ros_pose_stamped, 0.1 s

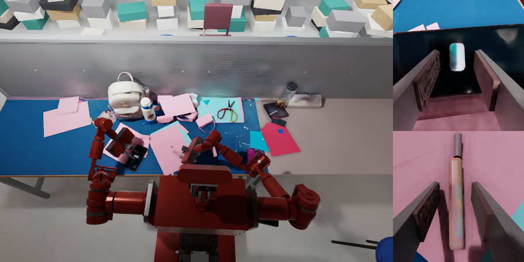R 372 106 22, 18 47 -87, 93 -37 -1, 31. L 353 401 31, -21 -45 -86, -90 43 0, 33. Camera -156 29 1251, 50 0 -87, 4 -100 2
right_pose: {position: {x: 0.3719, y: 0.1065, z: 0.0223}, orientation: {x: -0.799, y: -0.543, z: -0.213, w: 0.148}}
right_gripper: {position: 0.0314}
left_pose: {position: {x: 0.3534, y: 0.4006, z: 0.0308}, orientation: {x: 0.518, y: -0.815, z: 0.139, w: 0.220}}
left_gripper: {position: 0.0334}

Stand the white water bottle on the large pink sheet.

right_pose: {position: {x: 0.3719, y: 0.1062, z: 0.0219}, orientation: {x: -0.799, y: -0.543, z: -0.213, w: 0.148}}
right_gripper: {position: 0.0318}
left_pose: {position: {x: 0.3534, y: 0.4005, z: 0.0309}, orientation: {x: 0.518, y: -0.815, z: 0.140, w: 0.219}}
left_gripper: {position: 0.0380}
